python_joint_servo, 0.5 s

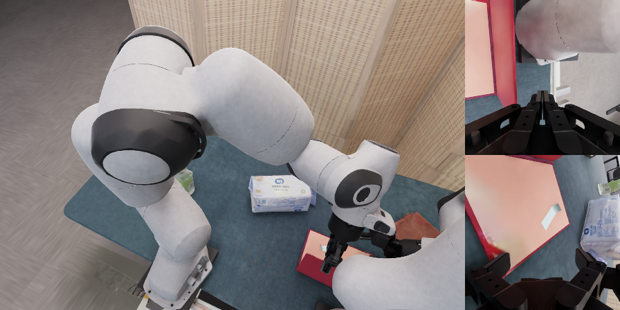R joints -17 19 -13 -153 55 118 69, 273 -261 42, -3 81 -59, 29 57 77, 85. L joints -24 -8 -38 -144 -36 117 6, 97 -135 199, -50 -1 -86, -86 -1 51, 1. Camera -196 -14 892, 57 28 -77, 44 -90 0
right.servo_j([-0.305, 0.329, -0.228, -2.674, 0.963, 2.060, 1.203])
right.gripper.move(0.085)
left.servo_j([-0.416, -0.142, -0.667, -2.512, -0.627, 2.037, 0.100])
left.gripper.move(0.001)

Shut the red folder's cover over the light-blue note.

left.servo_j([-0.367, 0.024, -0.656, -2.462, -0.525, 2.117, 0.117])
